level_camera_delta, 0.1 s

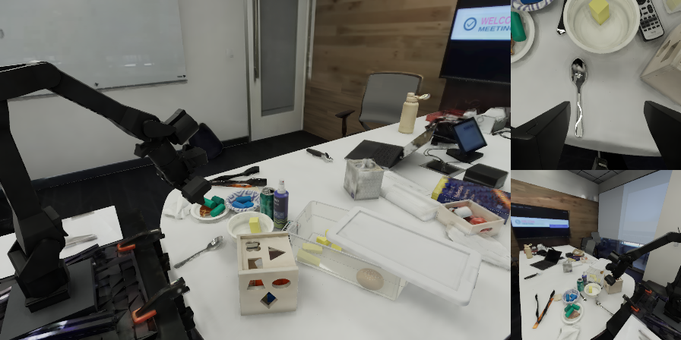R -166 390 635, 32 91 28, 65 0 -76, 55. Camera 630, -1 44 90, 100 2 0

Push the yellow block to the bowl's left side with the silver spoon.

R497513504498499502501
